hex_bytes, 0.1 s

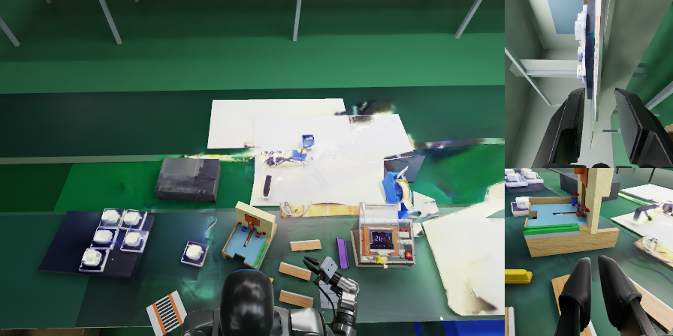R 182 1052 329, -77 18 61, 61 -5 79, 8. L -301 1177 103, -50 0 87, 1 100 0, 26. Camera 1178, -1 82 57, 100 1 0

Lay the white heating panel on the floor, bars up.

800800800800800800E5A7FC80481D800800800B1E
